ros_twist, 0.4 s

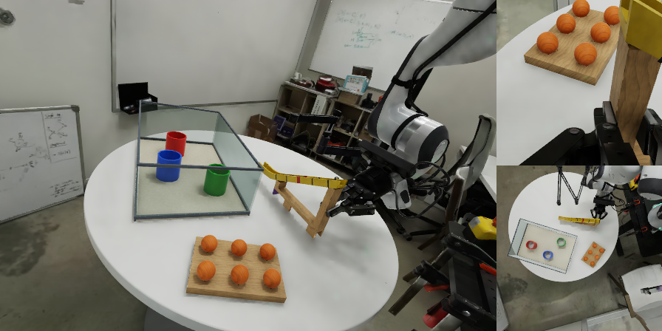R 407 -85 100, 38 80 -46, 90 -43 0, 19. Camera 342 450 397, 45 -78 -44, -77 -58 25

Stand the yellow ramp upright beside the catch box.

twist: {linear: {x: 0.003, y: 0.002, z: -0.013}, angular: {x: -0.01, y: 0.00, z: 0.00}}
gripper: {position: 0.000}
